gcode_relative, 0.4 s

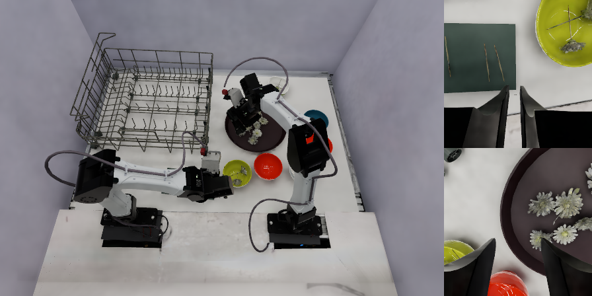R 359 -102 101, 17 35 -92, 75 -65 -11, 57. L 110 5 78, 58 -15 -80, -9 -99 12, 13. Camera -199 -21 976, 47 0 -88, 4 -100 2

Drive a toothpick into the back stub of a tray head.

T1 G91 G1 X22.9 Y0.6 Z-8.4 A-5.4 B1.7 C-8.4 S57.1
T2 G91 G1 X0.0 Y-0.7 Z-7.7 A1.9 B-1.5 C4.2 S13.0
